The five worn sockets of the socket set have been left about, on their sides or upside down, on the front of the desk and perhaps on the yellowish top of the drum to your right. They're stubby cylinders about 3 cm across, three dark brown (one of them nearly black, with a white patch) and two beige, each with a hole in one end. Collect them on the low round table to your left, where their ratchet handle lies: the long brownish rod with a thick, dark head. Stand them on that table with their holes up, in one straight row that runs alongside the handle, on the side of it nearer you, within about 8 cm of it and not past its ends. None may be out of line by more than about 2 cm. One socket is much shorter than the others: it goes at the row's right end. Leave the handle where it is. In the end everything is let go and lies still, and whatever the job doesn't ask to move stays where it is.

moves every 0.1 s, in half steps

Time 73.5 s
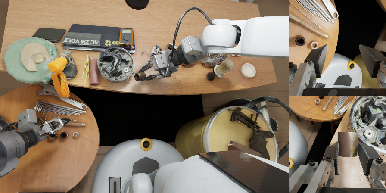C571 R528651312435574482465492593030e645541299 L463665268536585537573449545054e418516216

R472484506496498521490 L558456518512506490500e508478511
R470484505496498522490e507540495 L556456521513506493500
R471486504494498521490e503544495 L557458520511504492500
R470486505494498521490 L558456522511504492500
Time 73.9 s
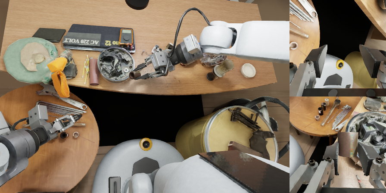C571 R521647312424561477464489593030e645549298 L475656272543580543572441538054e420512217

R467484508494496521490 L555454525512504495500
R466482505493496519490 L556454528510504494500
R468480506493498519490 L556456528510504494500
R472480506494498517490 L552458530509504496500
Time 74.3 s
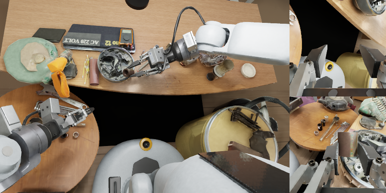C571 R515643312417548472462489592030e643555298 L486647278547575547570436531054e420510216

R479484505494498513490 L552458530506504496500
R488490505497498505490 L552458535506504496500
R495496506 L551458537508504497500
R498498504e504508497 L548460542506502496500
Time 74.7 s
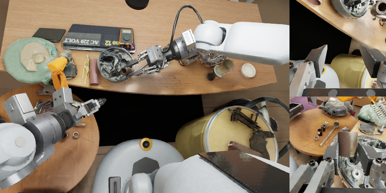C571 R513641312416544470462490592030e642557299 L495640285549572549570434527054e420511215

Re504508496 L547460545506502496500
L541464552506504496500
L538468554
L529476563
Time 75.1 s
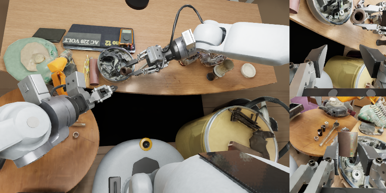C571 R513641312415544470462490592030e642558298 L503634294551571549570433525054e417520212

L522480569504502500500
L520496568
L520508563
L511506541
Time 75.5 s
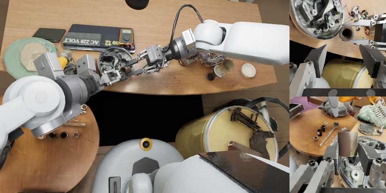C571 R513641313415544470462490592030e642558298 L508634306551570549570433523054e414548206

L509510531
L513518527
L518520522503498499500
L511516519
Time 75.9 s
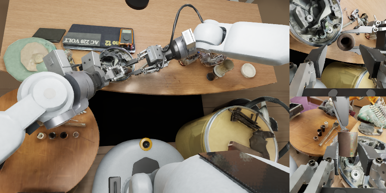C571 R513641313415544470462489592030e642558298 L510637310551570551570432523054e417566204

L508510511
L505508512
L506508510
L506510510
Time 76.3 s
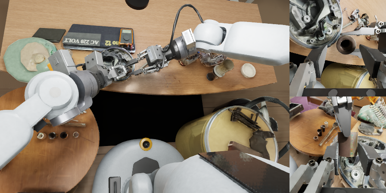C571 R513641313415544470462490592030e642558298 L512639312551570551570432523054e419572204

L506510510
L506510510
L505508507
L500504504
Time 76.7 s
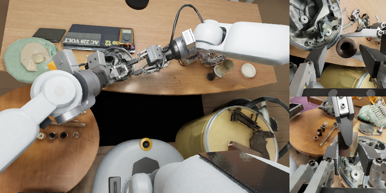C571 R513641313415544470462490592030e642558298 L514641313551570551570432523054e421576205

hold
hold
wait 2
L504496504500500500464
L507494508500500500464
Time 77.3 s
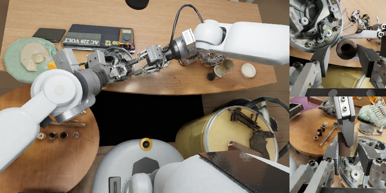C571 R513641313415544470462490592030e642558298 L514641314551570551570432523037e421577205

L507496504500500500474
L500500500500500500488
L500500500500500500488
L500500500500500500488
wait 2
